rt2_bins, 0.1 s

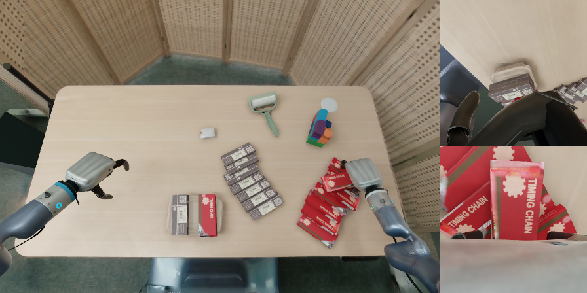R 427 -476 58, -2 9 -100, 96 26 0, 75, tips -22 83 128, -36 145 137, -41 83 88, -49 72 69, -62 80 53. L 370 277 211, -18 -44 -88, 92 -39 0, 78, tips 17 76 132, 31 140 140, 31 77 82, 45 70 68, 61 81 61. Camera 223 -27 897, 36 1 -93, 2 -100 0

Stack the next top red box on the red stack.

0 128 128 127 128 128 128 50 128 128 128 128 128 128 128 128 128 128 128 128 128 128 128 128 128 128 128 128 128 43 128 128 128 128 128 128 128 128 128 128 128 128 128 128 128
